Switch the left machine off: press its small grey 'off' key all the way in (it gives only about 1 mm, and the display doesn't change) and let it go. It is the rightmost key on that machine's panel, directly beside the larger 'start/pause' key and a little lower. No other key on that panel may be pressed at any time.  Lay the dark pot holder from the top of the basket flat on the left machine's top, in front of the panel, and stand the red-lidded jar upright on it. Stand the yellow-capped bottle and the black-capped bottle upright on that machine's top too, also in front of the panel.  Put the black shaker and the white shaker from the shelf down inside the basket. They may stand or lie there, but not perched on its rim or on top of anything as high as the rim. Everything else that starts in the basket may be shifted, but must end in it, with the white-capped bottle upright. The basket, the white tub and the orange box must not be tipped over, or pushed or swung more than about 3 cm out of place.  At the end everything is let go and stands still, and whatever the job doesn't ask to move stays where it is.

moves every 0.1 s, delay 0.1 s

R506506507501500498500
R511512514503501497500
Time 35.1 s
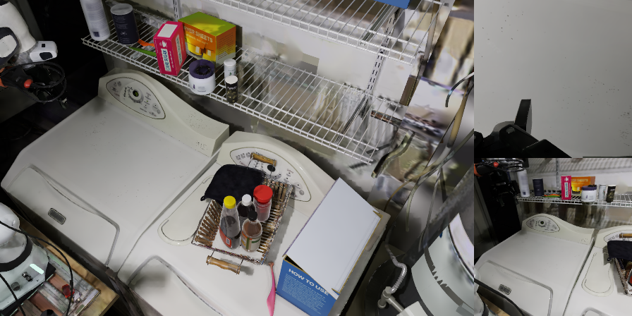C550 R354716481512599493410514541088e309649372

R523524527505501493486
R533534537507503490486
R544545547509504487477
R550552554510505486487
R554556559511505485476
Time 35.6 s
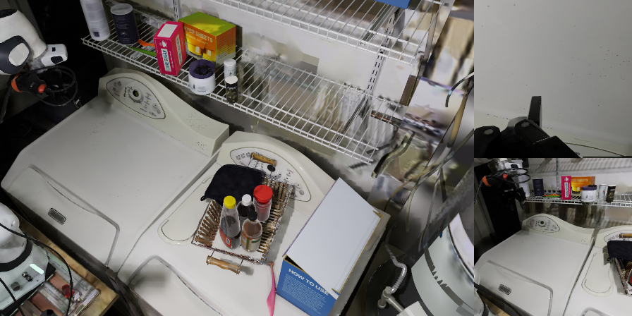C550 R363725493521598502412518543069e312648378

R555558562511505484484
R554558563512504484475
R553557565512504485481
R552557566513504486478
R553555568513504486488
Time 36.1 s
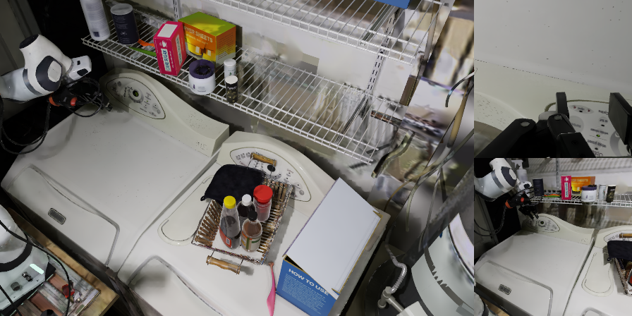C550 R384749516544589516420530551037e325648401

R554554572514504487476
R554554575514504488485
R551550572514504489479
R548547567513504490486
R539537556511503492490
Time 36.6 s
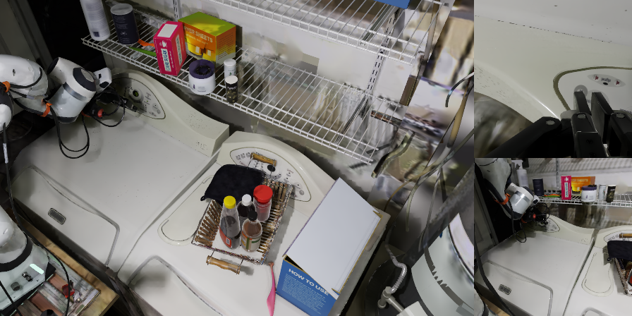C550 R400767534558578525427535559007e343655421

R530527547509502493500
R520513534506501495500
R513503523504501496500
R509496514502501497500
R507493509502501497500
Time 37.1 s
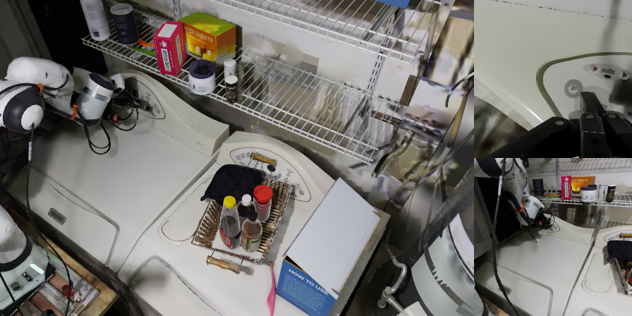C550 R408777546561573529430534562000e352665433

R506493506501501497500
R506495505501501497500
R504497504
R503499502
hold
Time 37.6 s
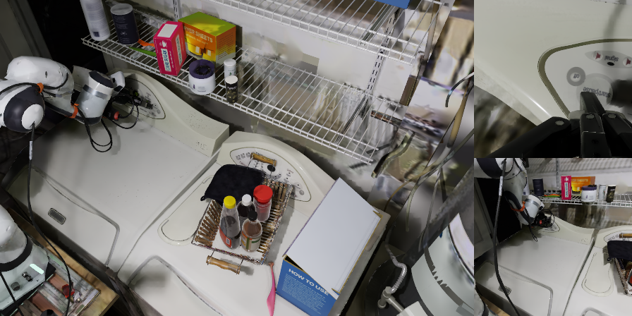C550 R409775548564571530431535563000e351665434

hold
hold
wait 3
R501502499
R502504498
R503505497
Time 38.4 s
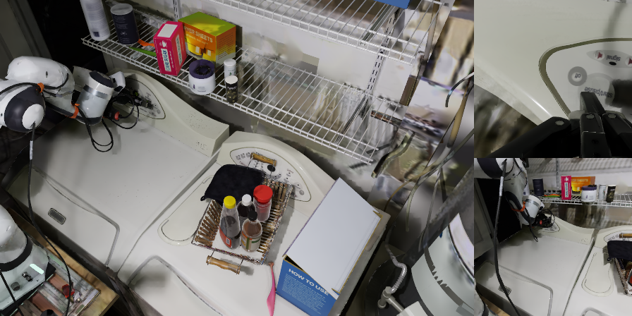C550 R410776548564571530431535563000e352666434

R504507497
R505508497
R504507497
R504508497
R504508498
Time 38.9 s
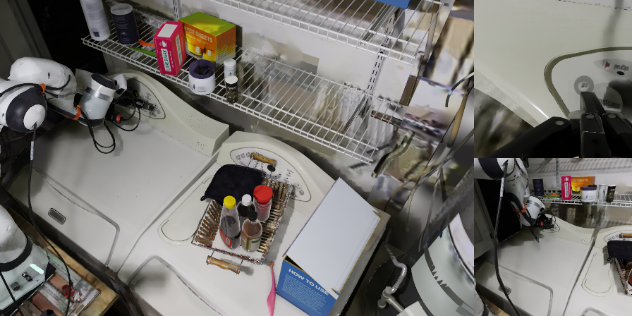C550 R412778547565571529432536564000e352666435

R504507498
R504507498
R504508498
R503507499
R503508500
